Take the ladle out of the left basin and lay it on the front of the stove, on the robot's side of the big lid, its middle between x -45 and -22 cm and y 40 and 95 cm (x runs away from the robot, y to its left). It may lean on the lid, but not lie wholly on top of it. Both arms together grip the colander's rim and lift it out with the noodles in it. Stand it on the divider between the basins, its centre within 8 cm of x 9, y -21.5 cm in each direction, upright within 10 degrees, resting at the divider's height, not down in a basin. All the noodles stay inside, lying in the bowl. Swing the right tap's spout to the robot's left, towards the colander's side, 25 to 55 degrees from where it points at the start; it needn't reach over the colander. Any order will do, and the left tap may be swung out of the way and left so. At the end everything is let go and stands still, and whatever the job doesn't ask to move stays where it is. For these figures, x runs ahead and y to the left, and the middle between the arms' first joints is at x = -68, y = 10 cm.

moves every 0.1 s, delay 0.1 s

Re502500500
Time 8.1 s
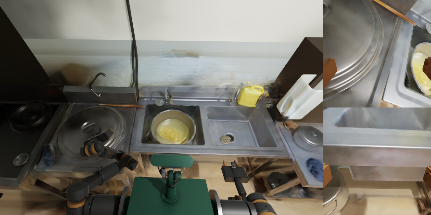C550 R620784362506539592600497494072e615777220 L409728389501565576590465528072e437750355

R499498500e507499500
R503498500e515497500
R505498500500498501500e523495500
R507498499e531493501
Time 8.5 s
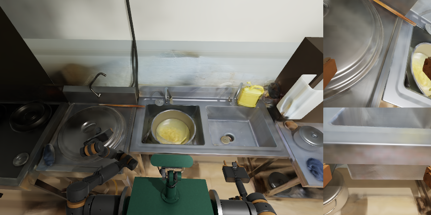C550 R622785361507539592600498494072e618776220 L409728389501565576590465528072e437750355

R510498499499498501500e538489501
R511497499498497501500e544486503
R512495500499497501500e548481504
R513495500498496501500e551476505
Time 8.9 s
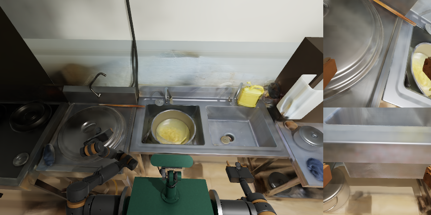C550 R627785361503541591600501497072e636770220 L409728389501565576590465528072e437750355

R514495500497496501500e555470509
R513493501497497502500e555465512
R512492502496496501500e556458516
R511491503496496501500e555453520
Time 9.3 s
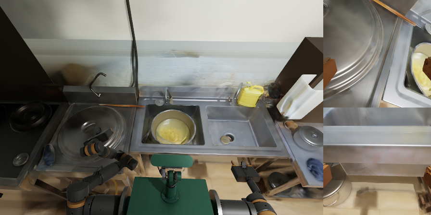C550 R635783360498546589600504500072e660756223 L409728389501565576590465528072e437750355

R509490504495496502500e551448524
R507489504494496502500e548443529
R504488505494496501500e541440533
R502489505493496501500e535437537
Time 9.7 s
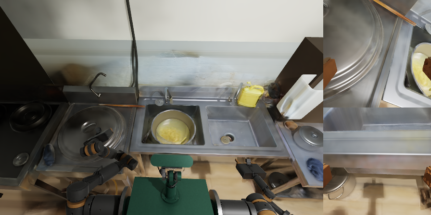C550 R640778362493552585600509503072e681733233 L409728389501565576590465528072e437750355

R500489506493497501500e528435541
R497490506492497501500e521434545
R494491506491498500500e514434548
R492491506492498500500e506436549
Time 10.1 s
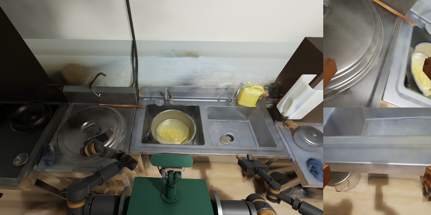C550 R640773365488560580599513505072e693708247 L409728389501565576590465528072e437750355

R490492506492498500500e498438548
R488497503491499499500e491442550
R485499502491499500500e485446548
R489493505493500498500e480449543
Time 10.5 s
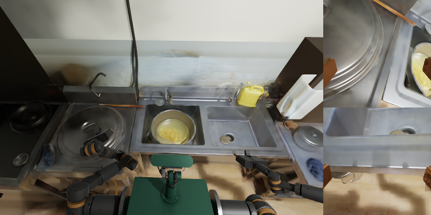C550 R635770368487570570599516503072e693680271 L409728389501565576590465528072e437750355

R486498502492500498500e477456543
R485500501493500498500e475461539
R486500500494500499500e474466535
R487502499494500499500e474471530
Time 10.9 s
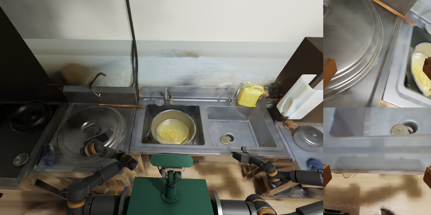C550 R630768370488577563599515500072e684661289 L409728389501565576590465528072e437750355

R489501499495501498500e476477526
R490502498496501498500e479482521
R492502498497500499500e482486516
R495502497e487490511
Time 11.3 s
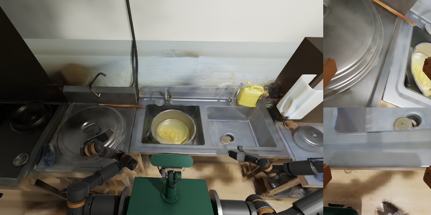C550 R625768371490581558599514497072e675652300 L409728389501565576590465528072e437750355

R497502497498500499500e493495506
R499502498e498499502
hold
R501501498
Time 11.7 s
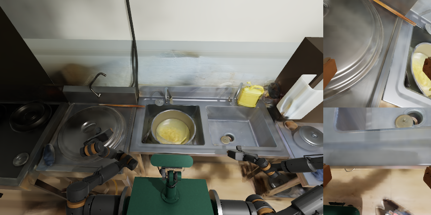C550 R624769371491582556599514496072e672649303 L409728389501565576590465528072e437750355

R501501498
R501501497
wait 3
R503500505501500498500e498500504
R512500522503502494500e491498515
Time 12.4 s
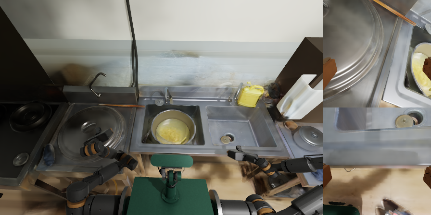C550 R624769371491582557599513497072e671649304 L409728389501565576590465528072e437750355

R521498542505504489500e479496530
R522494561508505485500e468496543
R513491575510505483500e457501554
R497490584512505484500e448509562
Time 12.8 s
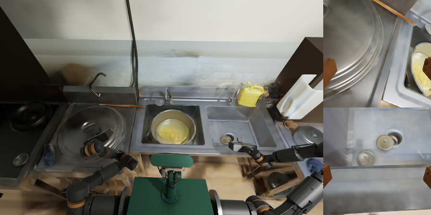C550 R634767391510576564599495489072e661649318 L409728389501565576590465528072e437750355

R474492585513505487500e441520565
R452498578512506490500e435531563
R432509564510507495500e432541558
R418520544507508500500e431549549
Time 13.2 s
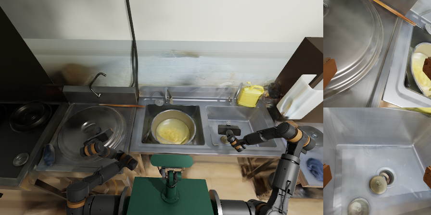C550 R623764427531560574595480476072e638659344 L409728389501565576590465528072e437750355

R414528523503509503500e433551537
R418538501498511505500e439553527
R424539487495511506500e445549518
R438536479494509506500e455541510
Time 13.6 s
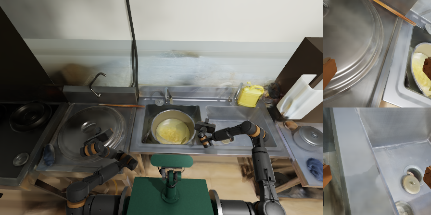C550 R590776436541560569590484460072e612679361 L409728389501565576590465528072e437750355

R456529478494508504500e468531504
R473517484496505502500e480519502
R489506494e493505500
R498502499
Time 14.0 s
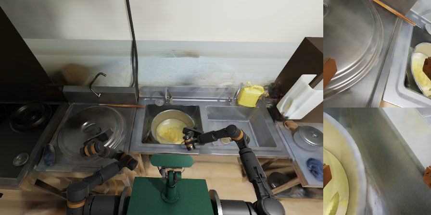C550 R572787428543567561587486453072e599691364 L409728389501565576590465528072e437750355

hold
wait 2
L500500502e500500500
L501499507499499501500e502502498
L502499514498497503500e504504496
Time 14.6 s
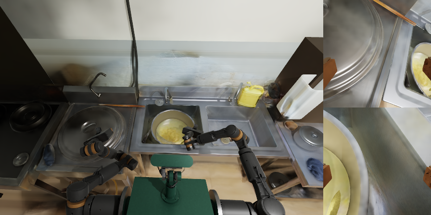C550 R572787428543567561587486453072e599691363 L409728389501565576590466528072e437751355

L504499521497497504500e506506494
L507501528497497505500e508507493
L510503534497496506500e509508491
L515507539496497507500e510509490
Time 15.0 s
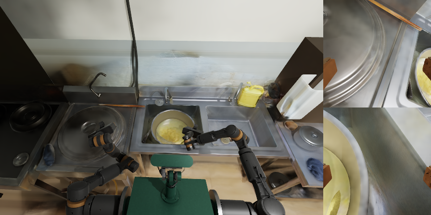C550 R572787428543567561587486453072e599691363 L412728400492567574590473534072e440753352

L520511544496498507500e511509489
L525517547496499508500e512509488
L531525549497501509500e513510486
L536531548498503508500e512510485
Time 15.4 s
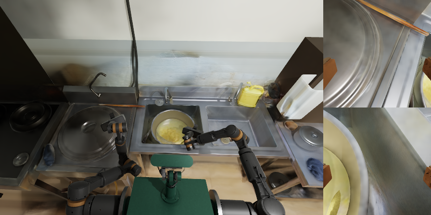C550 R572787428543567561587486453072e599691363 L420731417483569571591483538072e443756348

L543539546497504507500e512509486
L548545542497506506500e513508486
L552552538497508505500e513507485
L554556530497508504500e512507486
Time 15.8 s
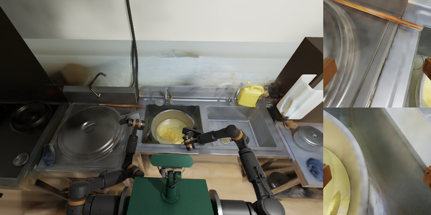C550 R572787428543567561587486453072e599691363 L441749439480568571595496531072e449761341

L555557523497508503500e511506487
L553557516497509501500e510505488
L549554509497508500500e509504489
L544548504497507500500e508503491
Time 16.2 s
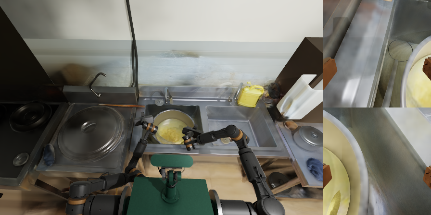C550 R572787428543567561587486453072e599691363 L465773448487570570598499519072e453763335

L536539500497506500500e506502492
L526529498498505499500e504502494
L515517499e502502496
L505507499e501500499
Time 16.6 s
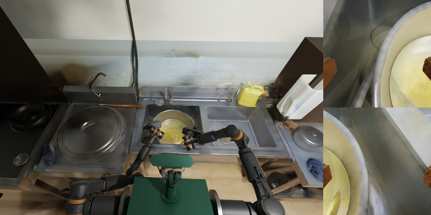C550 R572787428543567561587486453072e599691363 L478787448493572569599499511072e455764332

hold
hold
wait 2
R501506501 L502503500
R501511501 L503507499
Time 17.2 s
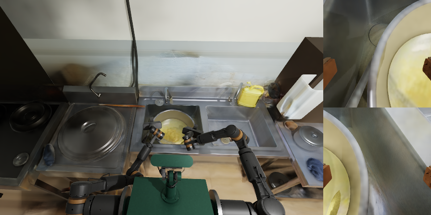C550 R572787428543567561587486453072e599691363 L479789448493572569599499511072e456764332

R502514501 L502509499
R502514501 L502509499
R501509500 L502505500
R500509500 L501508500
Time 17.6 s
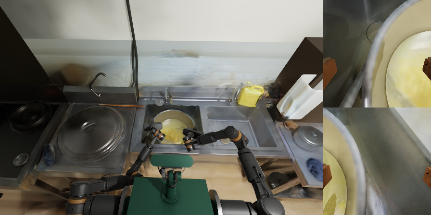C550 R574791429544566561587486452072e598695364 L481792448494572569599499511072e456765331

R500512500 L500512500
R500514500 L499514500
R500514500 L499514499
R500514499 L499515499
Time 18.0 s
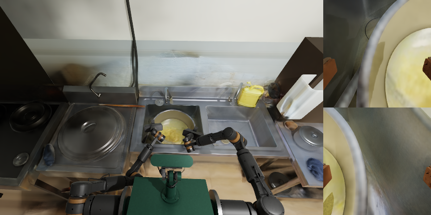C550 R574797429544566561587486452072e598699364 L482797448494572569599498511072e455766330

R500513499 L499513500
R500513500 L499513500
R500513500 L500513500
R499512500 L500512500
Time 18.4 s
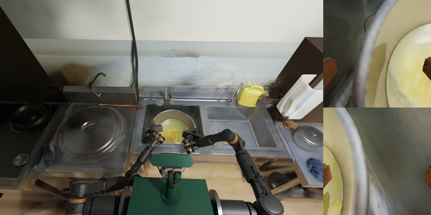C550 R574802429544566561587486452072e597703364 L482801448494572569599498511072e454767329

R500511500 L499511500
R500510500 L499510499
R500508500 L499509499
R500507499 L500508500
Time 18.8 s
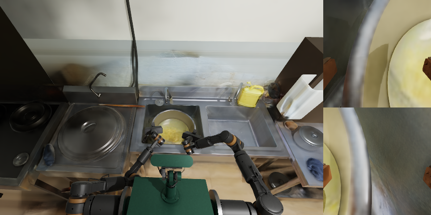C550 R574807429544566561587486452072e596707364 L482807448494572569599499511072e453769329

R500507499 L500507500
R500506500 L499505500
R500503500500500500460 L499503500500500500460
R500501500500500500460 L500501500500500500460
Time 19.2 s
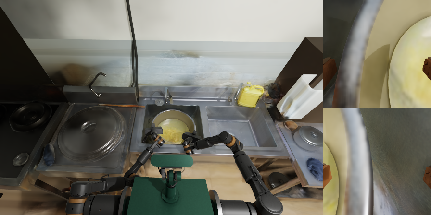C550 R574810429544566561587486452068e595709364 L482809448494572569599499510067e452769329

R500500500500500500460 L500500500500500500460
R500500500500500500460 L499500500500500500460
R500500500500500500460 L500500500500500500460
R500500500500500500471 L500500500500500500472
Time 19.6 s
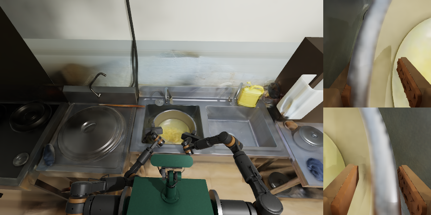C550 R572810429543567561587487453025e595710364 L481809448493572569599499510023e452769329

R500500500500500500481 L500500500500500500483
R500500500500499500481 L500500500500500500486
R500500500500499500481 L500500500500500500486
L500500500500500500486
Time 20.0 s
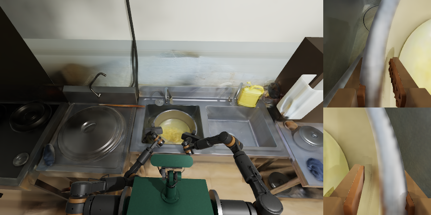C550 R572810429542567561587488453020e595709364 L481809448493572569599499510015e452769329

R500496502 L500497502
R500493503 L500493503
R500493504 L500491504
R500491506 L500492506
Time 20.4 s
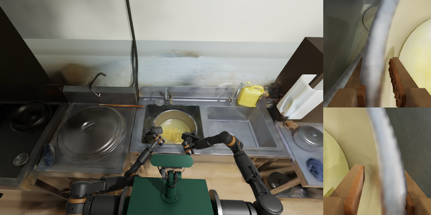C550 R572809429543567561587487453020e595709364 L482809448494572569600499510015e452769330

R500491506 L499491506
R500492505 L499490506
R500495503 L500494504
R501498501 L500497502
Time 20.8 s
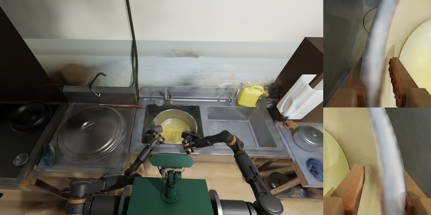C550 R572806431542567561588486454020e595707364 L481807449494573568600500510015e452767332

L499498501
L499498501
L500498501
L500498501
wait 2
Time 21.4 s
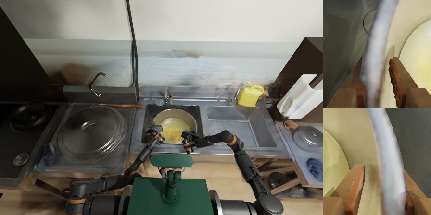C550 R572806431542567561588487454020e596707364 L481806450494573568600500510015e452767332

hold
R500495500 L500495500
R500490500 L500490499
R500484500 L500484499
R500480499 L500480500
R501476500 L501475500
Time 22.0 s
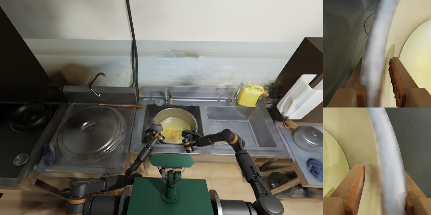C550 R572802431542567561588487454020e596703364 L481803449493573568599500510015e453766332

R501473501 L502472500500499499490
R505469501 L506470501501499497490
R508468500 L510469501501500496490
R512468499 L514467500501500496490
